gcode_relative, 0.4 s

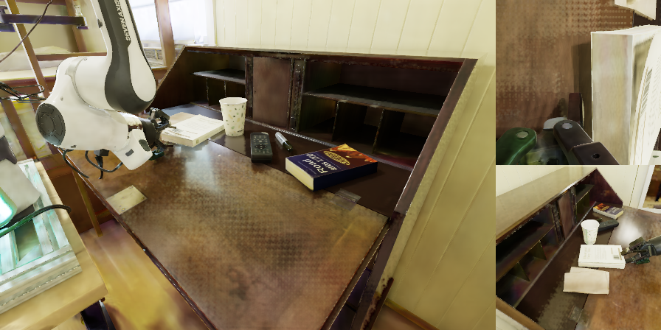R 400 3 13, 81 43 -41, 40 12 91, 52. Camera 88 -655 286, 61 63 -48, 72 -70 0

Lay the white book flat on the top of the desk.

G91 G1 X5.3 Y2.8 Z1.0 A0.0 B0.0 C0.0 S51.9
